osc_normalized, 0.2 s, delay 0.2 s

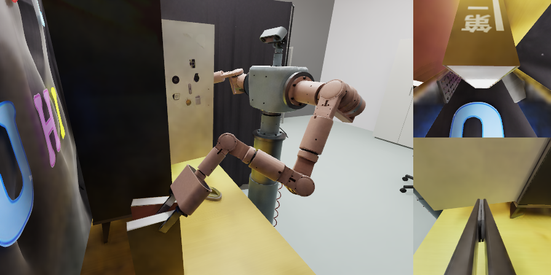R 431 -366 246, 0 94 -34, 100 0 0, 0. L 668 379 250, 69 2 -73, -4 100 -1, 58. Camera 718 923 724, -32 -88 -34, -94 34 0

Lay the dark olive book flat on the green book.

[0.000, 0.000, 0.000, 0.000, 0.000, 0.000, 1.00, -0.011, -0.006, -0.194, -0.002, -0.161, -0.009, -0.26]
